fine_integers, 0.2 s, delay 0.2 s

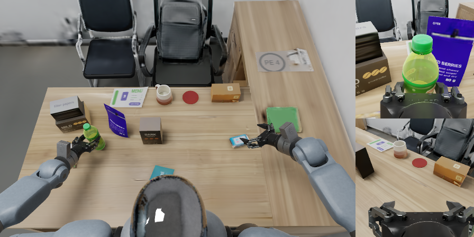R 456 -315 215, 59 46 -66, 61 -79 0, 103. L 498 392 103, 79 -22 -57, -26 -97 1, 59. Camera -41 -21 1197, 50 1 -87, 0 -100 -1
45635,-31483,21469,-25035,-8541,-11267,10272,49784,39221,10333,26568,-3477,13806,5948

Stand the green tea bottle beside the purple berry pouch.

45181,-30196,20799,-24846,-8847,-11174,6160,49841,39304,10377,26572,-3473,13825,9546
